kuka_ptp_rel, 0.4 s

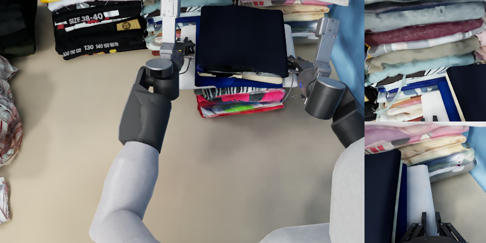R joints 22 15 -28 -95 57 32 -57, 595 -162 136, 82 -13 -55, -25 -95 -16, 14. L joints -37 19 31 -70 -41 33 7, 690 142 138, 84 -26 -48, -24 -97 9, 14. Camera 16 211 873, 49 -5 -87, -10 -100 1

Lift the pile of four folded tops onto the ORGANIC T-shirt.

R: PTP_REL {A1 0.03, A2 -0.26, A3 -0.23, A4 0.09, A5 -0.29, A6 -0.08, A7 -0.36}
R: GRIP(33.7)
L: PTP_REL {A1 -0.14, A2 0.22, A3 0.24, A4 0.11, A5 -0.01, A6 -0.06, A7 -0.49}
L: GRIP(34.0)
